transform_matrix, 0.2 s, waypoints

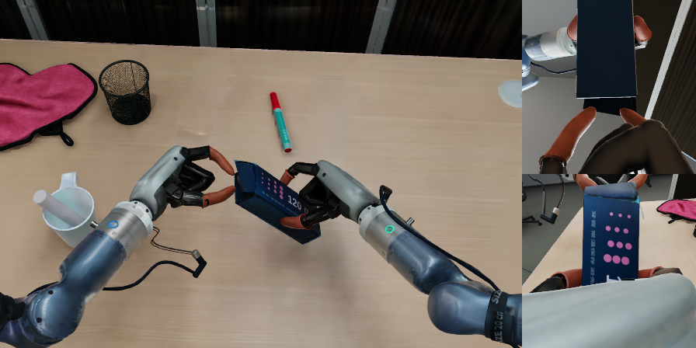R 409 -39 130, -13 95 -30, 99 11 -9, 52, tips -7 92 124, -17 135 144, -21 86 87, -36 86 75, -51 88 65. L 407 42 197, 14 -98 16, 99 12 -10, 23, tips 24 92 113, 46 115 136, 40 78 83, 51 81 67, 66 79 55. Camera -1 -2 861, 54 0 -84, 4 -100 2
right matrix: 0.050 0.990 -0.130 0.409 0.306 0.109 0.946 -0.039 0.951 -0.087 -0.298 0.130; gripper: 0.052; thumb: -0.007 0.092 0.124; index: -0.017 0.135 0.144; middle: -0.021 0.086 0.087; ring: -0.036 0.086 0.075; little: -0.051 0.088 0.065
left matrix: -0.075 0.987 0.139 0.407 -0.169 0.125 -0.978 0.042 -0.983 -0.097 0.158 0.197; gripper: 0.023; thumb: 0.024 0.092 0.113; index: 0.046 0.115 0.136; middle: 0.040 0.078 0.083; ring: 0.051 0.081 0.067; little: 0.066 0.079 0.055

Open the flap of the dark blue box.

right matrix: 0.050 0.990 -0.130 0.409 0.306 0.108 0.946 -0.039 0.951 -0.087 -0.298 0.130; gripper: 0.049
left matrix: -0.073 0.988 0.138 0.410 -0.170 0.124 -0.978 0.035 -0.983 -0.095 0.159 0.208; gripper: 0.020; thumb: 0.025 0.092 0.114
